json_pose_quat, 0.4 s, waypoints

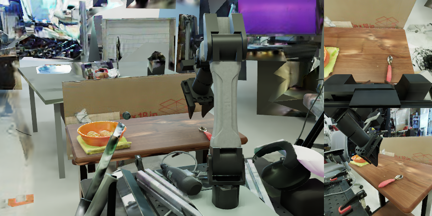R 442 -94 96, 62 4 -78, 6 -100 0, 44. Camera -768 369 501, 92 -26 -28, -27 -96 0
{"arm": {"position": [0.442, -0.094, 0.096], "rotation": [0.010, -0.943, -0.031, -0.332], "gripper": 0.044}}

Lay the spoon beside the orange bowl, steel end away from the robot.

{"arm": {"position": [0.432, -0.153, 0.076], "rotation": [0.003, -0.952, -0.016, -0.305], "gripper": 0.045}}
